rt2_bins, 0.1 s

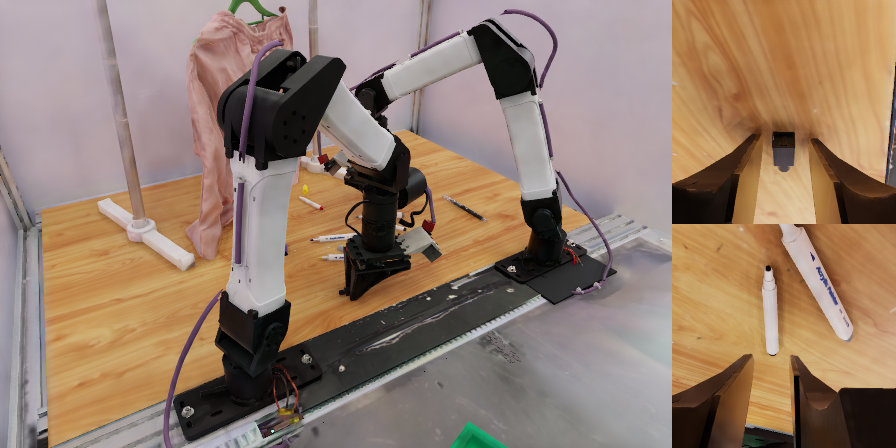R 267 -116 51, -1 -1 -100, 58 -82 0, 25. L 106 63 13, 0 1 -100, -96 28 0, 31. Camera -422 409 532, 74 -43 -52, -50 -86 0

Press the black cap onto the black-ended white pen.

0 128 128 128 128 128 128 179 128 128 128 128 128 128 162
